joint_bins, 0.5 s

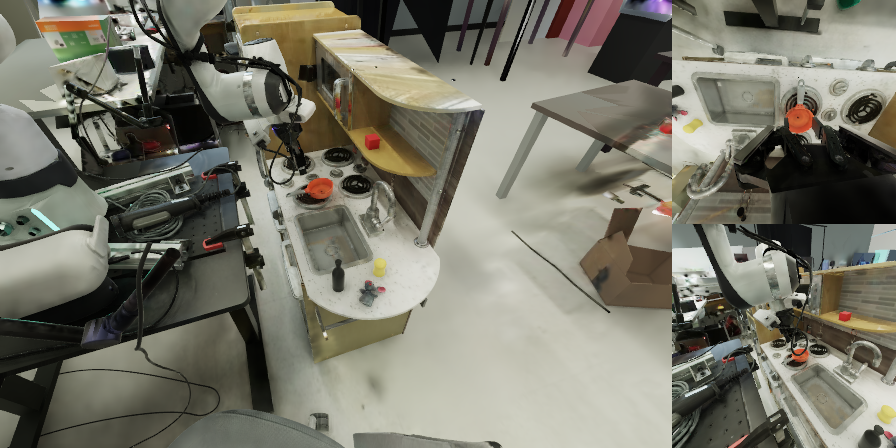R joints -14 41 22 -125 -69 165 62, 528 151 150, 18 2 -98, -12 99 0, 46. Camera 431 -603 662, 19 68 -71, 96 -27 0

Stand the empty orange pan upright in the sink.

125 137 135 132 137 120 117 134
